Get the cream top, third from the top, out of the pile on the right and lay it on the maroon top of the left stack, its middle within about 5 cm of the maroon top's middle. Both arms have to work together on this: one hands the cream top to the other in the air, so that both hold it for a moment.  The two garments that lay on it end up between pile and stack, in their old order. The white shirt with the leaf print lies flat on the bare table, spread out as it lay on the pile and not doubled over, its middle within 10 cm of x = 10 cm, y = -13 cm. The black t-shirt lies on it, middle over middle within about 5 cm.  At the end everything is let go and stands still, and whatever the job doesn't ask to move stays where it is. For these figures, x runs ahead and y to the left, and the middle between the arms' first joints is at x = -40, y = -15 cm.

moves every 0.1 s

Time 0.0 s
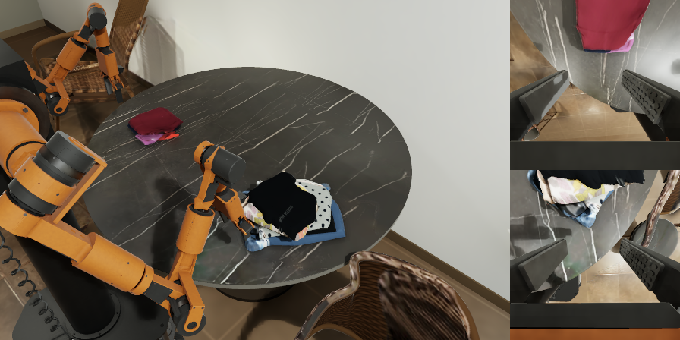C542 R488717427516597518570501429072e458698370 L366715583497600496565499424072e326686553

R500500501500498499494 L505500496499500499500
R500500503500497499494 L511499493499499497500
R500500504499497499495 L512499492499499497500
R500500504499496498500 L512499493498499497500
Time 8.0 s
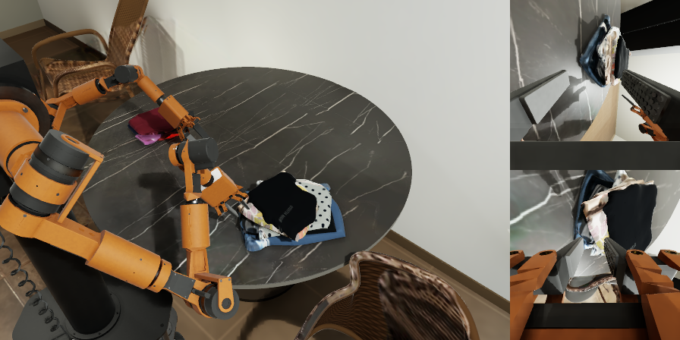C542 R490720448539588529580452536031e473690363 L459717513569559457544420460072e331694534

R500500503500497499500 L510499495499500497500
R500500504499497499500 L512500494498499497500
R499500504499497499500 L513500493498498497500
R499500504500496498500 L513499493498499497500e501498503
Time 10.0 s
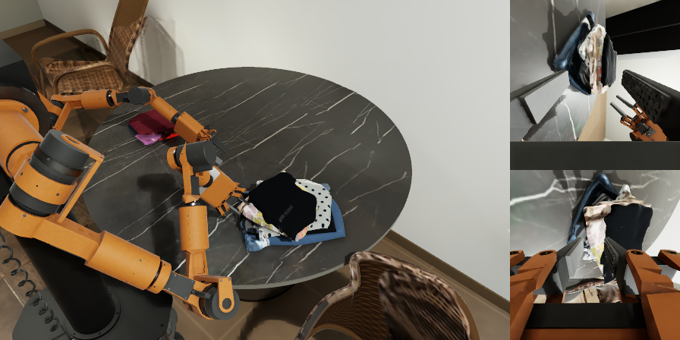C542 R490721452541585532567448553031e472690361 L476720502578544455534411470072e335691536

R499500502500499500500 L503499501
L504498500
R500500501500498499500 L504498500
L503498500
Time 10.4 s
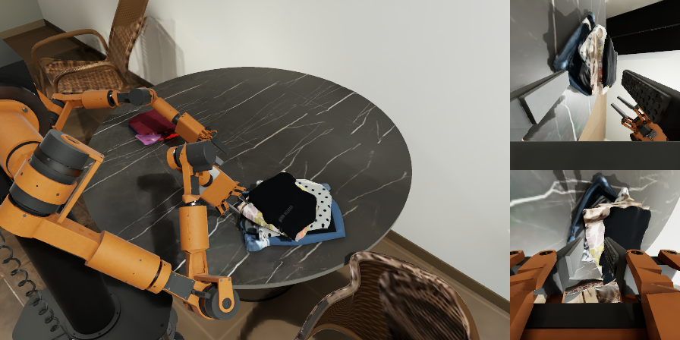C542 R490720452541585533566447553031e472690361 L477720502578545456534411470072e335691537

Re495504502 L503498500499500498500e500497508
Re495504502 L504498500e500496509
L503499500
R500500501499498499500 L503499500
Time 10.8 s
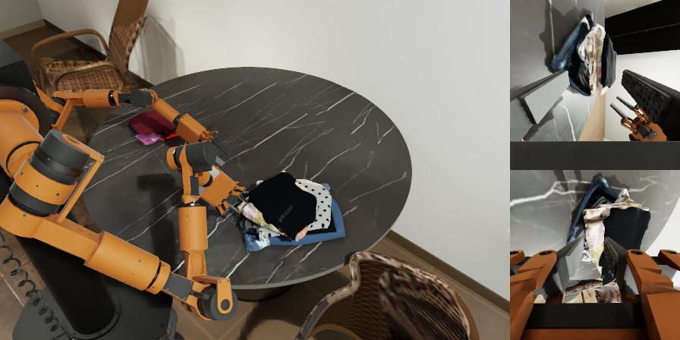C542 R489720453540585534566447554031e472691361 L478721501578543455533410470072e335690539

L503498500
L503498500
L503498500499499499500e500497506
R500500501 L503498500e500497507
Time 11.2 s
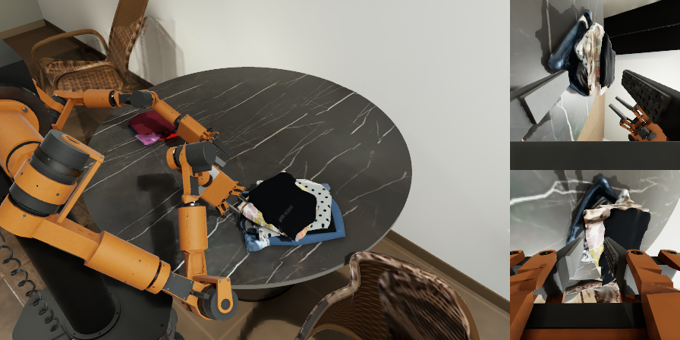C542 R489720453541585534565447555031e472691361 L479720500578543455532410471072e336689540

L502498501
L502497501
Re496503500 L502498501
Re496503500 L502498501
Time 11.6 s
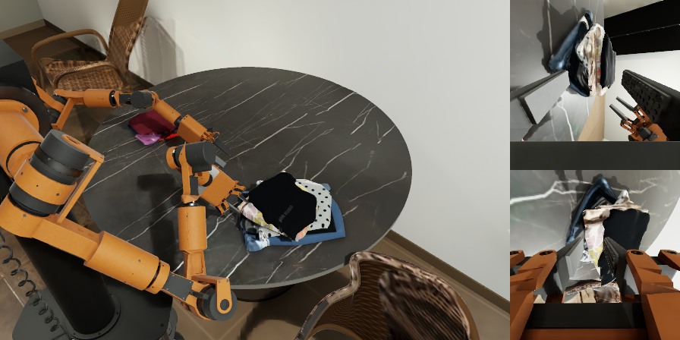C542 R489720453541585534564447555031e471691362 L479721501578543455532410471072e336689540

L501498501
L501499501
hold
R502506501
R503512502
R503513502
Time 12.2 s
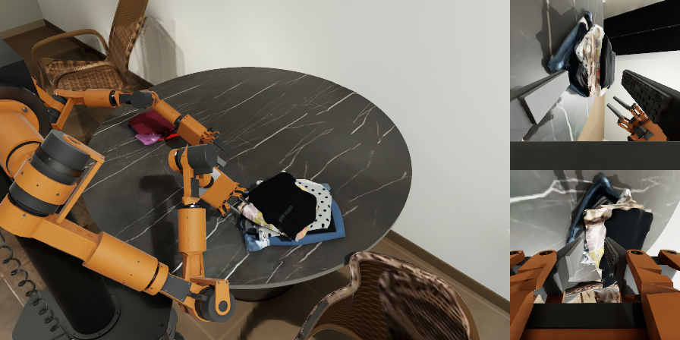C542 R490723454540585534565447555031e470692361 L479720501579542455532410471072e336689540

R502512501
R502511501
R503511502
R503510501
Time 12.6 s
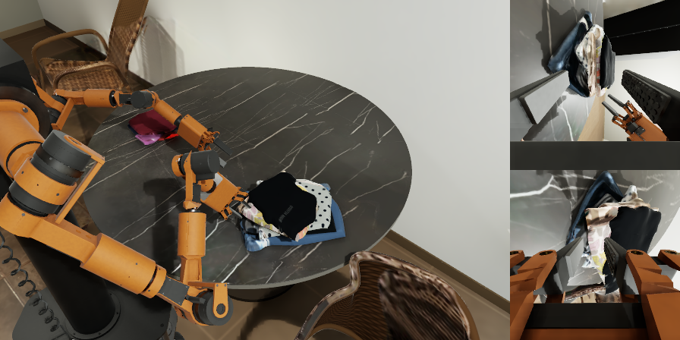C542 R491728454540585534565447555031e468693359 L479720501579542455532410471072e336689540

R502509501
R502508501
R502507502e492504498
R502506502e492505499
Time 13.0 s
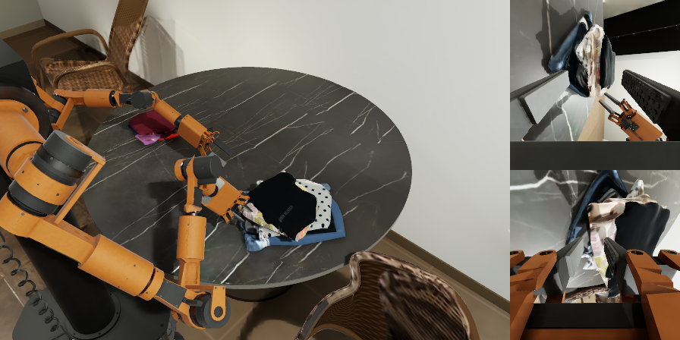C542 R492732455541585533565447555031e467694357 L479720501579542455532410471072e336689540

R502505502
R502505502
R501503501
R501501500500499500469
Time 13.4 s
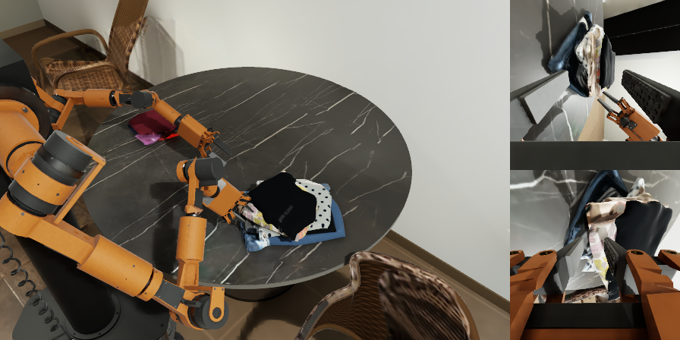C542 R493733456541585534564447555025e466694357 L479720501579542455532410471072e336689540

R500500500500499500469
R500500500500500500481
R500500500500501500491
R500500500500500500492
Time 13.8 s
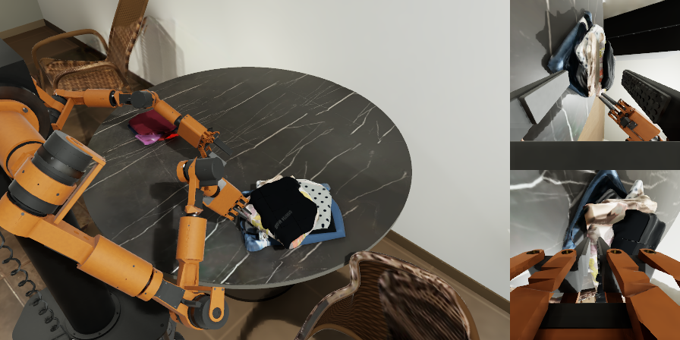C542 R493733456541585534564447555009e466694357 L479720501579542455532410471072e336689540

R500500500500500500492
R500500500500500500492
R500494500
R500488500
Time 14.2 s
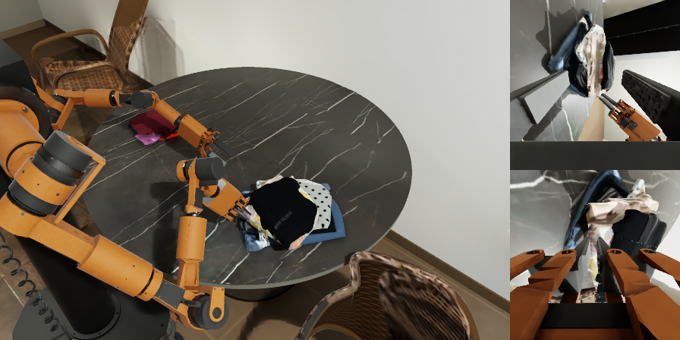C542 R493732455540585533564448556009e466694358 L479720501579542455532410471072e336689540

R500487500
R501490500
R500496501
hold
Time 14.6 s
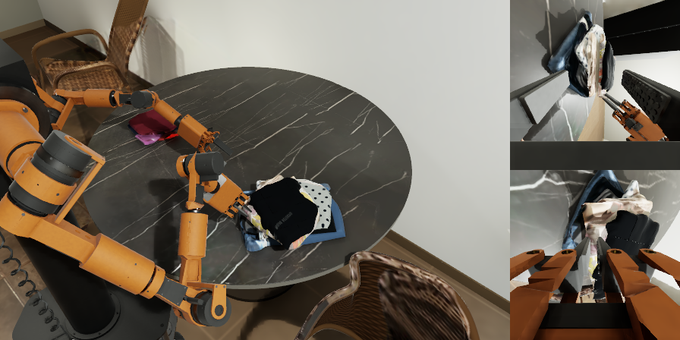C542 R493729455540585533565448556009e467693359 L479720501579542455532410471072e336689540

hold
hold
R496499504
R492499509
R491499510
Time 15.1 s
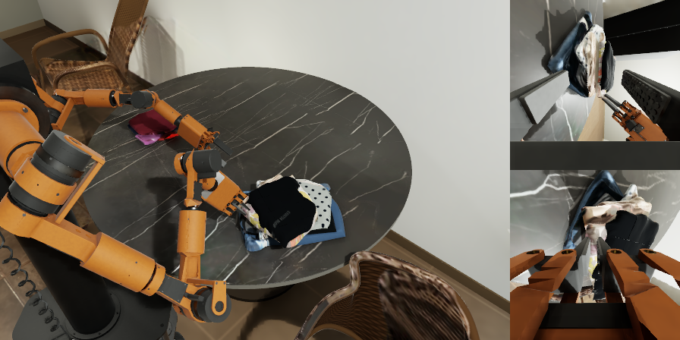C542 R491729457541585533565448555009e467694362 L479720501579542455532410471072e336689540

R491499510
R495499506
R496499505
R494500506
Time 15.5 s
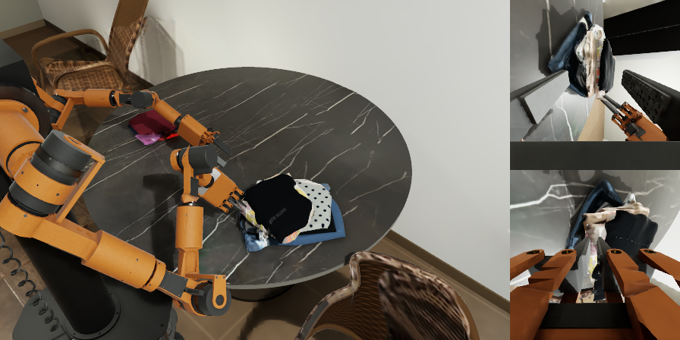C542 R489728460540585533565448555009e466695366 L479720501579542455532410471072e336689540

R493499507
R494499506
R495500506
R496500505
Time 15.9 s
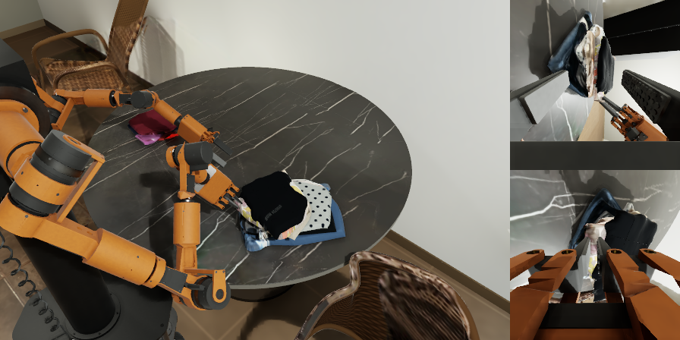C542 R486728462540585533565448556009e465695369 L479720501579542455532410471072e336689540

R496500504e493504505
R496499504e493504505
R496500504
R497500503
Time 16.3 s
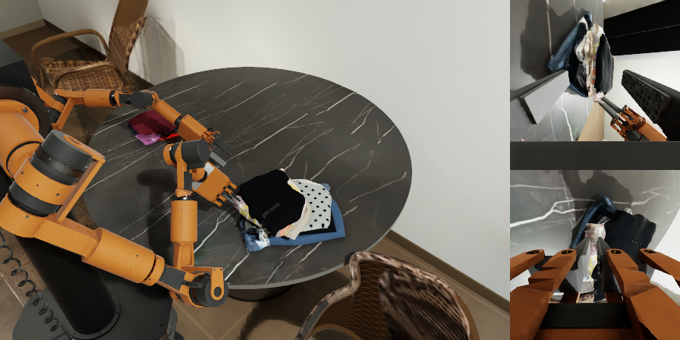C542 R484728464540585534564447555009e463697371 L479720501579542455532410471072e336689540

R497500503
R498500503
R498499503
R498499502
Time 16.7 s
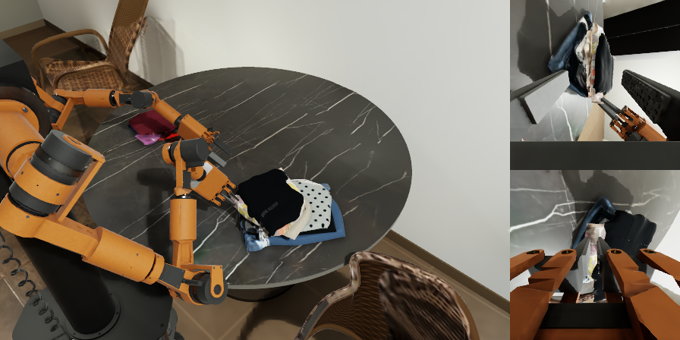C542 R483728465540585534565448556009e463697373 L479720501579542455532410471072e336689540

R498500502
R498500502
R498500502
R499500502
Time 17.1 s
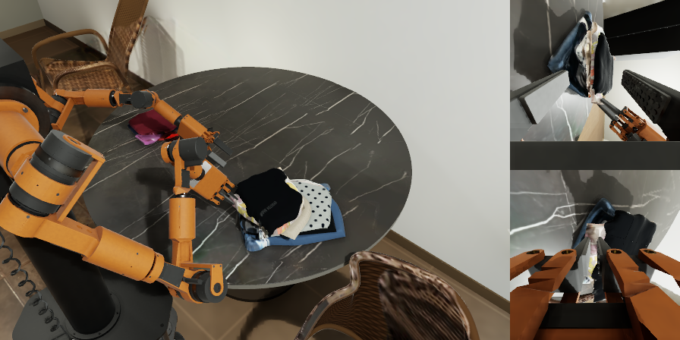C542 R483728466540585534564448556009e462697374 L479720501579542455532410471072e336689540

R499500502
R498500502
R498500502e494503502
R498500501
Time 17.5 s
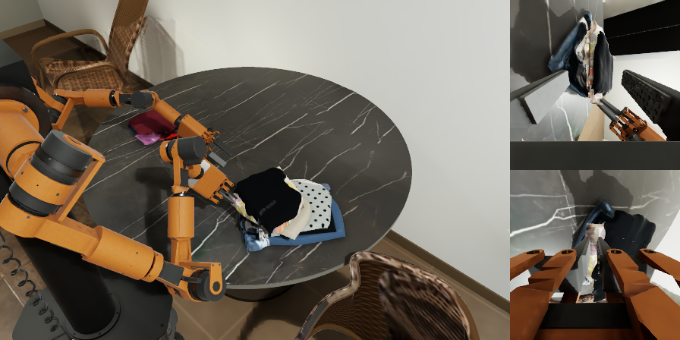C542 R482728467540585534564447556009e461697375 L479720501579542455532410471072e336689540

R498500501
R499500502
R499500502
hold
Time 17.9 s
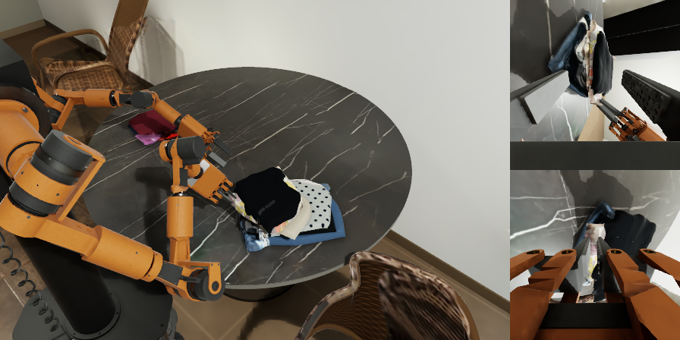C542 R481728467540585534565448556009e461698375 L479720501579542455532410471072e336688540

hold
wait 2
R498499503500499500492 L500502499499502499500
R496498505500498500492 L501504498498504499500
R496498505 L502504498498503499500
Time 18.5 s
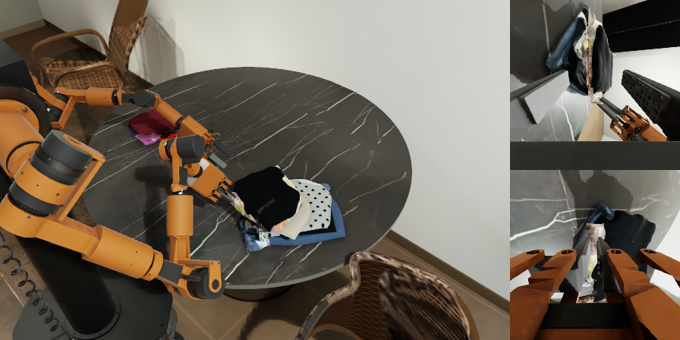C542 R481727468540585534564448556009e461698376 L480722500577541452530409471072e338687541

R496498504500498500492 L502504498498503499500
R496498504 L501505498498503500500
R497499504500498500492 L501503498498502500500
R498499503 L500502498499502499500
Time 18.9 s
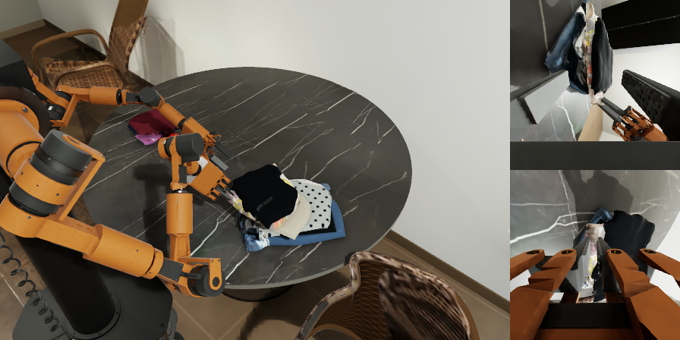C542 R479727470539585535563448558009e461698378 L480723499576539448528408472072e339686542

R498499503 L500502499499502499500e504494505
R498499503500499500492 L501502499498502500500e505493506
R498499503 L501501499
R498499502500499499492 L501502499499502500500
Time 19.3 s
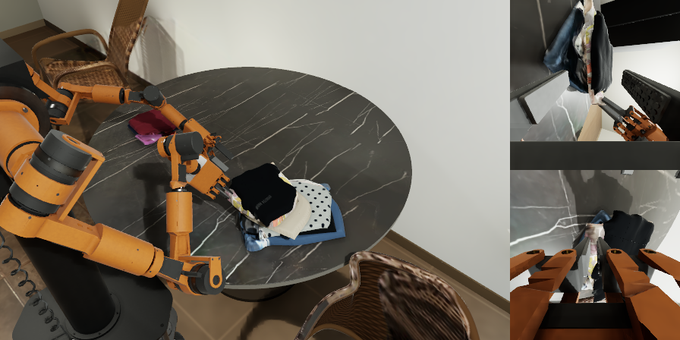C542 R478727471539585535562448559009e461698379 L480724499575537445526407473072e341684543

R498499502 L501502499
R499500502500499500492 L501501499499501500500
R499499502 L500502499
R499499502 L500502499499501499500
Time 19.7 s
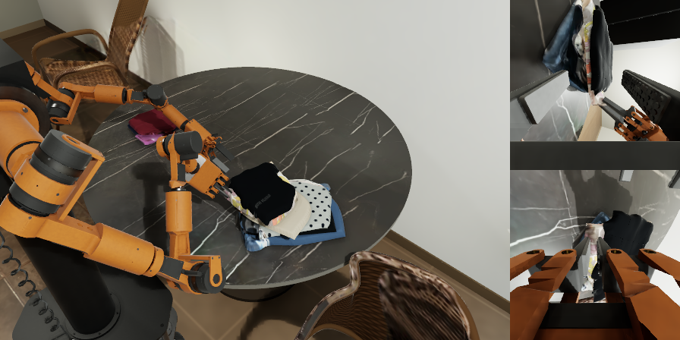C542 R478726472539585536561447559009e461698379 L481725499574536443525407473072e343683542

R498499502500499500492 L500502499499502499500e505495503
R498499502 L500501499e505493505
R499500502e495502501 L501500498499502500500
R498500502500499500492e495503501 L501502499
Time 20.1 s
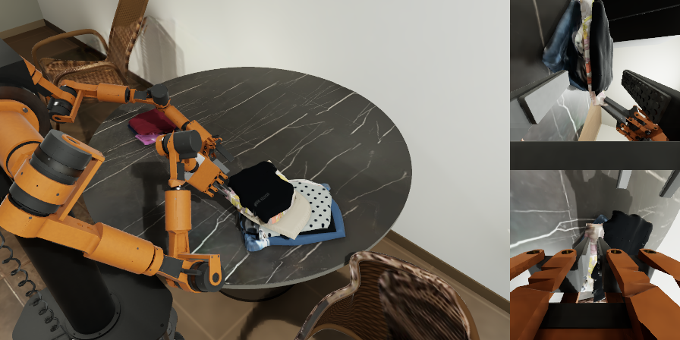C542 R477726473538585536560447560009e460698380 L481726498572535441524407474072e345681542

R498500502 L501501499
R499499502500499500492 L500501499499501499500
R499499501 L500501499
Le503495504
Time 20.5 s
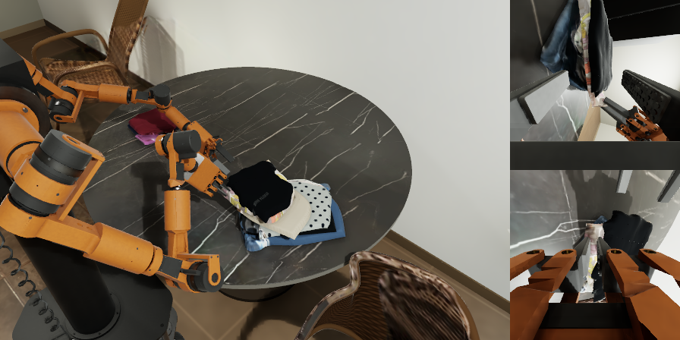C542 R477726473538585536560448561009e459698380 L481726497572534440523406475072e346681541

Le503495505
hold
hold
hold
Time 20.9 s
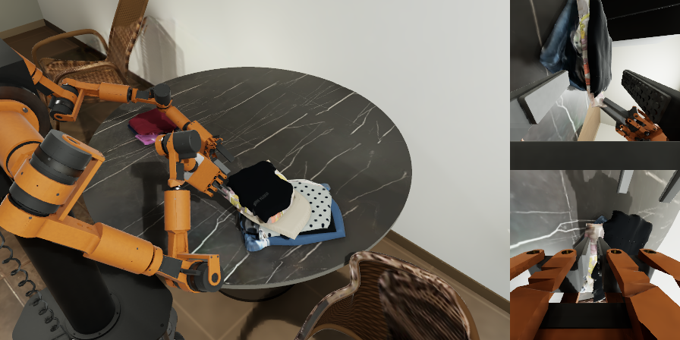C542 R476726473538585536560448561009e459698380 L481726498572534440523406475072e346680542

hold
L505503497499496498500
L509505493498492496500
L509506491498491495500
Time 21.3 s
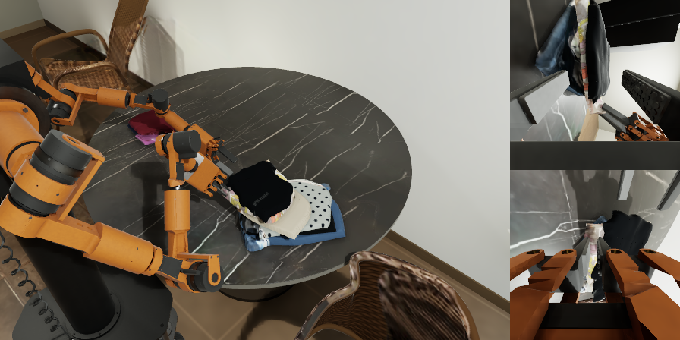C542 R476726473538585536560448561009e459698380 L484727497578530445521405478072e344683539

L508507491498492495500
L509506491498492496500
L509505491498492497500e497509483
L505503495499496498500e499503494
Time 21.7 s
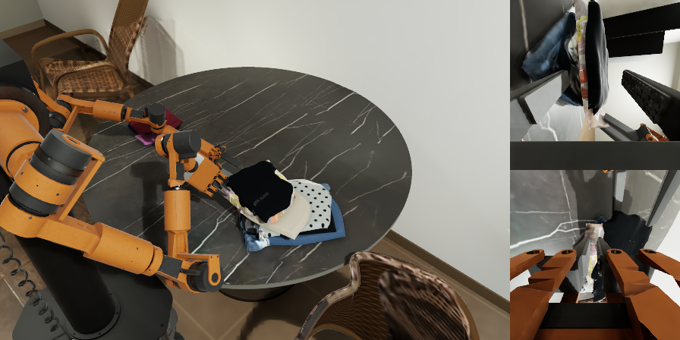C542 R476726473538585536560448561009e459698380 L488728493585524454517403482072e343688531

L505501495
L508502494
L509502493
L509501493
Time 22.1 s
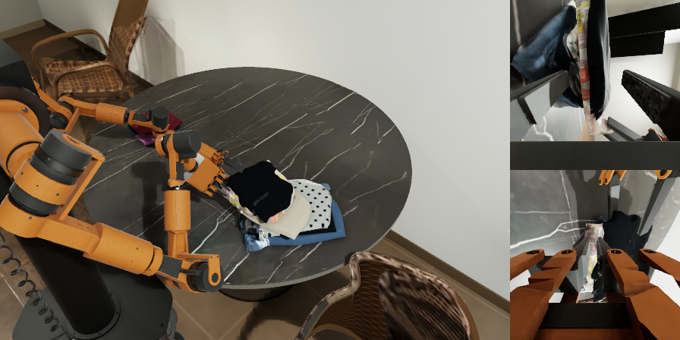C542 R476726473538585536560448561009e459698380 L491731490586523454517403482072e346687528

L505500495
L504499496e506495502
L506501496e508493501
L506500497
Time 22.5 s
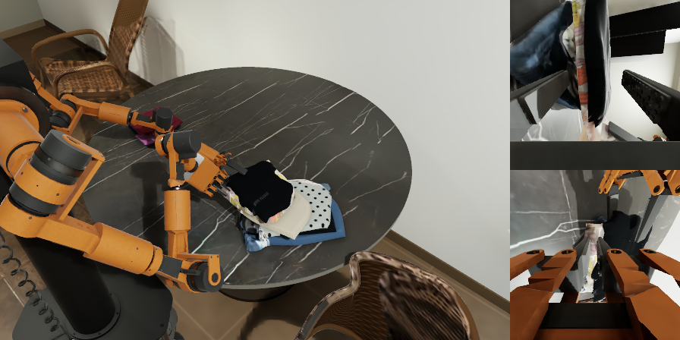C542 R476726473538585536560448561009e459698380 L493731489586523454517403482072e349685526

L505501496
L505500496
L505500496
L504500497
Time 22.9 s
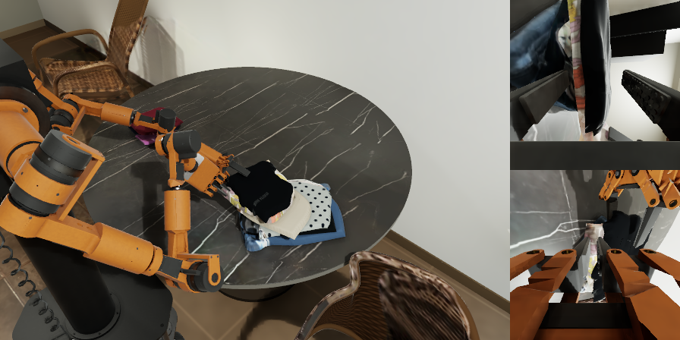C542 R476726473538585536560448561009e459698380 L495731487586523454517403482072e352683524

L503500498e505495503
L502500499500500500470e503496505
L501498500500500500470
L500500501500500500478
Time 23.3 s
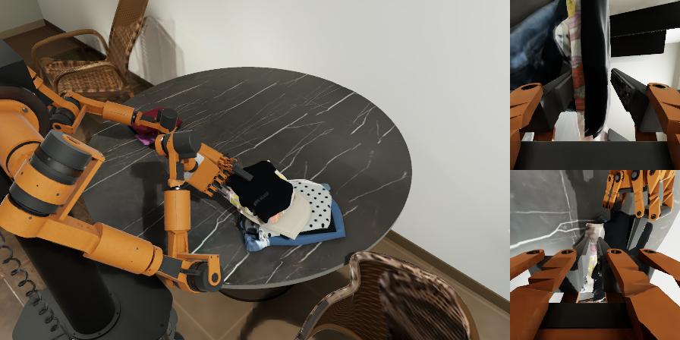C542 R477726473538585536560448561009e459698380 L495731487585523454517403482042e353681525

hold
hold
hold
hold
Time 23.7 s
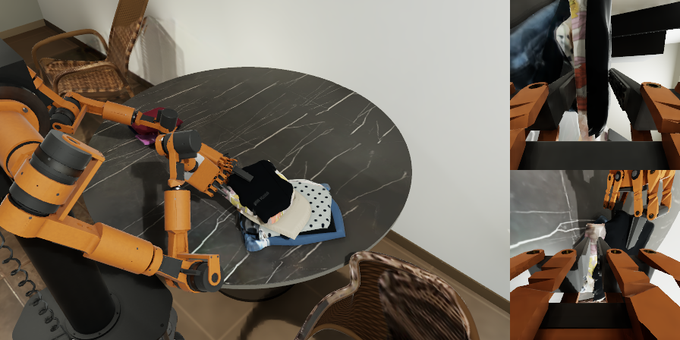C542 R477726473538585536560448561009e459698380 L495731487586523454517403483040e353681525

hold
L500498500500500500477
L500496500500500500477
L500496500500500500466
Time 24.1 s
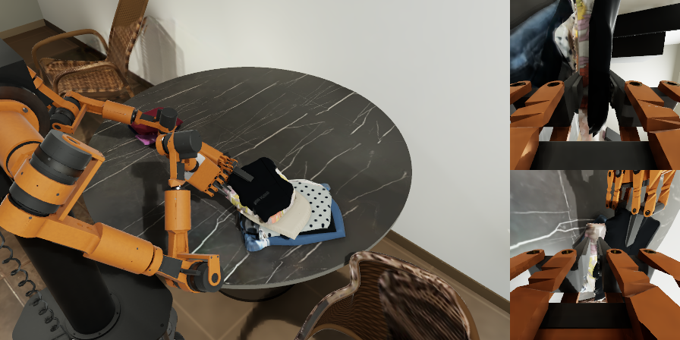C542 R477726473538585536561448559009e459698380 L495730487586523454517403483023e353682526

L500496500501500500476
L500496500501500500478
L499496500500500500478
L499496500500500500479
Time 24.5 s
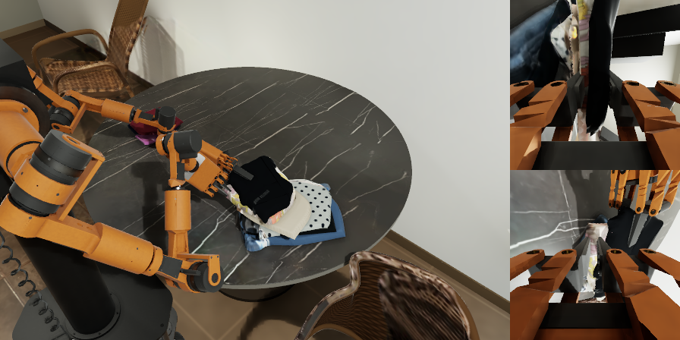C542 R477726473538585536561448559009e459698380 L495729487586524454518403483022e352682528

L500496500
L500497500e501497507
Le501497505
hold
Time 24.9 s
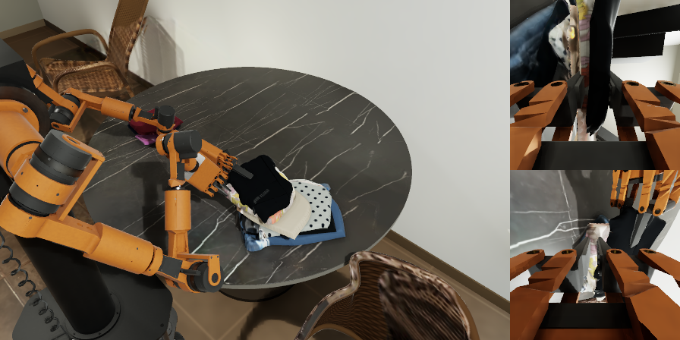C542 R477726473538585536561448560009e459698380 L495727487586524454518403484021e351681530

hold
hold
hold
hold
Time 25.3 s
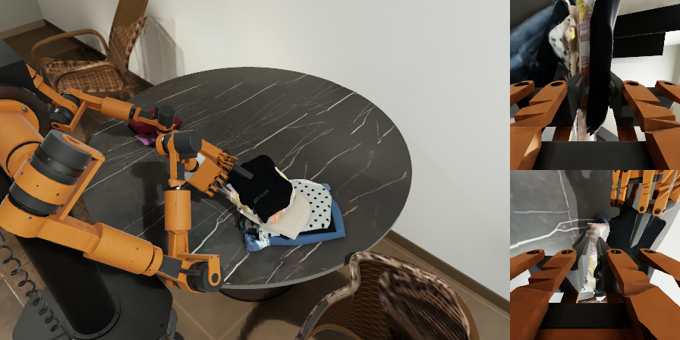C542 R477726473538585536561448560009e459698380 L495728487586524454518403483021e351681530

R500500500500499500523
R500500501500499500523
R500500500501502501518
R501500500501502501505 L500500500500500500482
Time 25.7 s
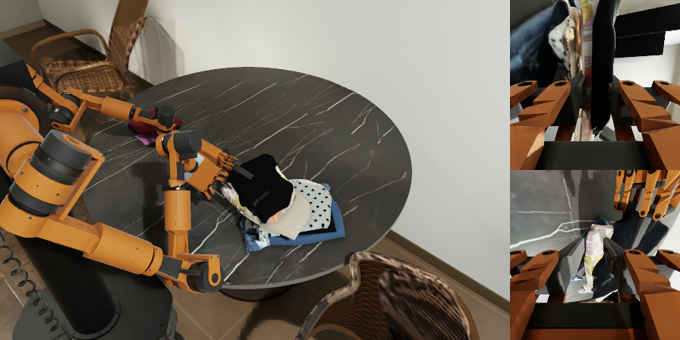C542 R476726473537585536559448562029e460698380 L495727487586524454518403483018e351681530

L500500500500500500483
L500500500500500500483
hold
R498496498 L496500504502500501490
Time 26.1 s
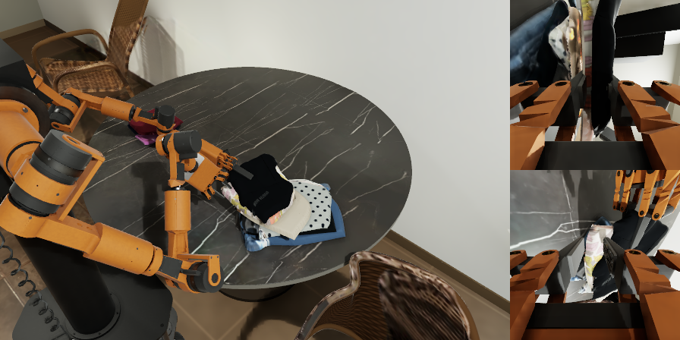C542 R476726473537585537559448561029e460698380 L495727487586524454518403482017e351681532

R497493497 L491500507503500503490
R497492496 L489500510504500504490
R496491496 L488501512505500504490
R496491496 L489500511505500503490
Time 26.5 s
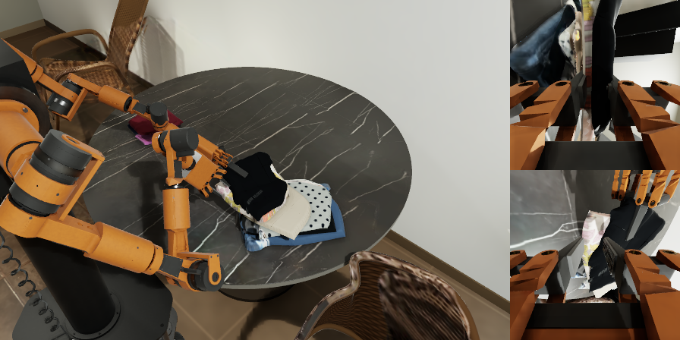C542 R475722472537585537559447561029e460698382 L490727490584531455523405478017e349676544

R497492496 L490498511505500503490
R497494497 L492500508505499503490
R498497499500502500500 L491503509507499502490e481522492
R500500500500503500500 L489504510507500502490e480524489
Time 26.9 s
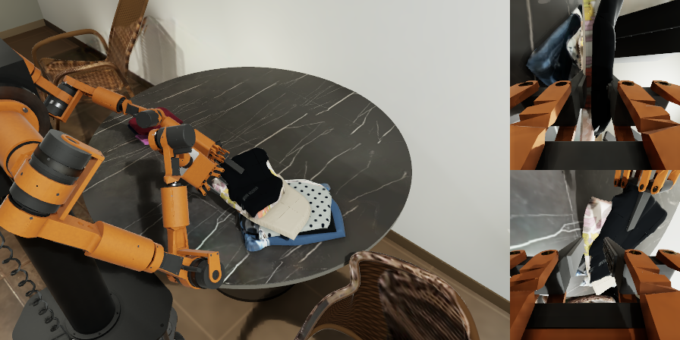C542 R474720471538585537560447560029e460697383 L487726493582537457527408472017e344680545

R500500500500504500500 L489506509506501502490
R500500499501504500500 L490505509503500503490
R500500500501504500500 L489506508503499503490e488515488
R501500500500504500500 L489507509504499503490e487517484
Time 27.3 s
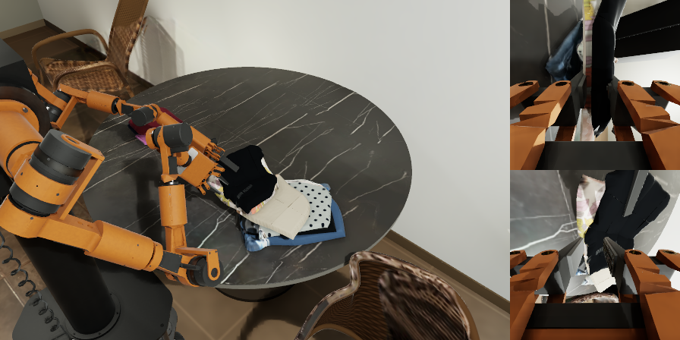C542 R474719471540584536564446556029e459698385 L483727497581542460530411467017e339686542

R500500500500503500500 L490506508503500503490
R500500499500504500500 L491507507502500503490
R500500499501504500500 L490509507502500503490e492509491
R499501500501504500500 L490508507e491511489
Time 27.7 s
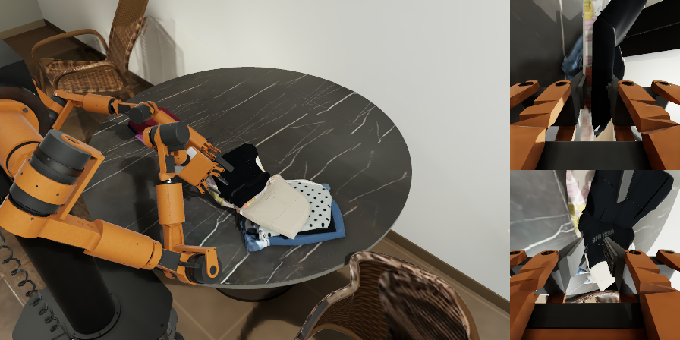C542 R474719471542584534566446551029e457698386 L478731501579547461534413463017e335689540

R500500500500504500500 L490509506501499502490
R500500500500504500500 L490508507502499502490
R500500500501504500500 L490508507502500502490
R500500500501503501500 L490508507
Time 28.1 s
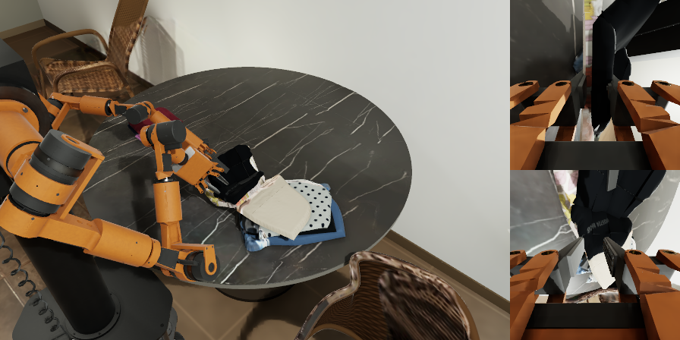C542 R474719471544584533569445547029e456699388 L474735503578551463536415461017e332692539

L494506505501500501490e495505495
R500501499500503500500e493502504 L494505504e495506493
R500501499500504500500e492503505 L492506505
R499501500500504500500 L491508506500500501490
